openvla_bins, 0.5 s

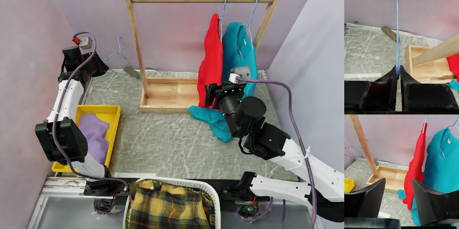R 146 -98 616, -20 -85 50, 98 -17 9, 60. L -313 -223 875, 19 -54 82, 95 -12 -30, 4. Camera 884, -2 -56 -83

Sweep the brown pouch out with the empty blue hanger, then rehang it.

128 128 128 128 128 128 182 128 128 127 129 127 129 0
